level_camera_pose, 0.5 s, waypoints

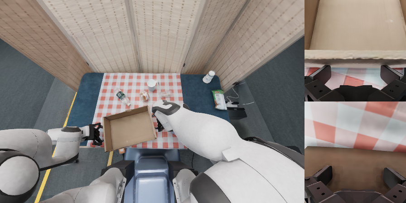R 8 810 179, -55 84 -4, 23 10 -97, 85. L -363 820 96, 56 81 15, 26 -1 -96, 85. Camera 873, -1 91 40, 100 1 0
R502702295445584496523510403085 L409705274556581515526499404085

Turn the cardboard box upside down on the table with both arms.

R494691294438575478526493404085 L416692274571570504522483404085
